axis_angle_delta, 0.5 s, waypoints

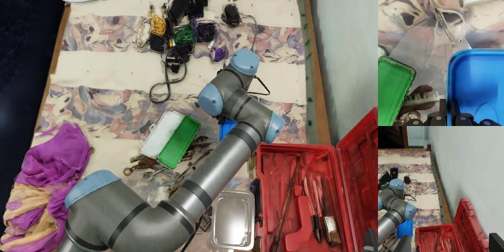R 270 -235 730, 80 -20 -57, -17 -98 10, 88. L 731 -59 107, -6 11 -99, 0 -99 -11, 8. Camera 203 22 1160, 43 2 -90, 5 -100 0

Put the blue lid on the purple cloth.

left position: -13.0 14.4 0.2; rotation: -0.68 -0.73 0.02 2.1; gripper: 0.0
